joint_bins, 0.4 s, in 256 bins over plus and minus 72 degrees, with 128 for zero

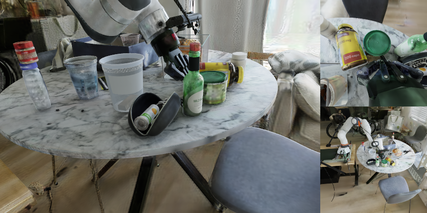R joints -2 42 -29 -110 -31 163 -92, 582 -378 41, 8 -54 -84, -99 -16 1, 0. Camera 98 -650 262, 69 56 -46, 60 -80 -6

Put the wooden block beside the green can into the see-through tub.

128 130 128 129 128 129 129 0
